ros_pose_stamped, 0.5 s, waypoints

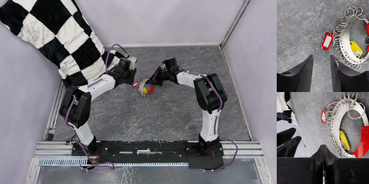R 395 -12 66, 30 75 -59, -25 -54 -81, 0. L 400 93 92, 63 -28 -73, -39 -92 3, 29. Camera -167 14 956, 48 3 -88, 1 -100 -3
right_pose: {position: {x: 0.3953, y: -0.0120, z: 0.0655}, orientation: {x: -0.873, y: 0.183, z: -0.081, w: 0.445}}
right_gripper: {position: 0.0000}
left_pose: {position: {x: 0.3996, y: 0.0933, z: 0.0920}, orientation: {x: 0.912, y: -0.178, z: 0.360, w: 0.086}}
left_gripper: {position: 0.0294}

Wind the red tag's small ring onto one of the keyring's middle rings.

right_pose: {position: {x: 0.3972, y: -0.0116, z: 0.0666}, orientation: {x: -0.872, y: 0.183, z: -0.082, w: 0.446}}
left_pose: {position: {x: 0.3931, y: 0.0947, z: 0.0718}, orientation: {x: 0.936, y: -0.163, z: 0.306, w: 0.053}}
left_gripper: {position: 0.0300}
